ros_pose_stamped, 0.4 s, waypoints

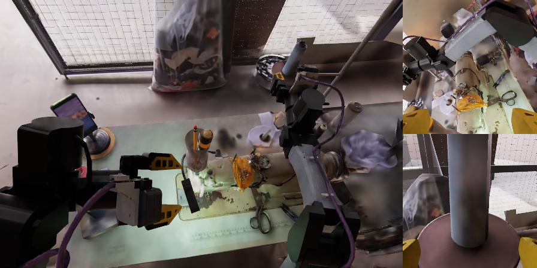R 588 -388 336, 97 -26 1, -26 -97 1, 72. L 229 1 478, 2 -95 -31, -89 12 -44, 57. Camera 106 -7 852, 50 -11 -86, -13 -99 5
right_pose: {position: {x: 0.5883, y: -0.3881, z: 0.3364}, orientation: {x: 0.699, y: -0.089, z: 0.703, w: 0.095}}
right_gripper: {position: 0.0715}
left_pose: {position: {x: 0.2293, y: 0.0011, z: 0.4784}, orientation: {x: 0.426, y: -0.687, z: 0.506, w: 0.300}}
left_gripper: {position: 0.0567}

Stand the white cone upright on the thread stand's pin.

right_pose: {position: {x: 0.5402, y: -0.3749, z: 0.3631}, orientation: {x: 0.677, y: -0.086, z: 0.725, w: 0.098}}
right_gripper: {position: 0.0722}
left_gripper: {position: 0.0569}
